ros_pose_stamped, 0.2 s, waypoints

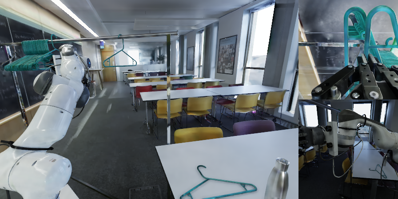R 306 786 679, -52 85 0, 0 0 100, 8. Camera -33 -526 670, 72 65 -25, 66 -75 -4
pose: {position: {x: 0.3061, y: 0.7863, z: 0.6791}, orientation: {x: 0.194, y: -0.679, z: -0.681, w: 0.191}}
gripper: {position: 0.0082}

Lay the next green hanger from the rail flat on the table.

pose: {position: {x: 0.3051, y: 0.7834, z: 0.6835}, orientation: {x: 0.195, y: -0.682, z: -0.678, w: 0.193}}
gripper: {position: 0.0000}
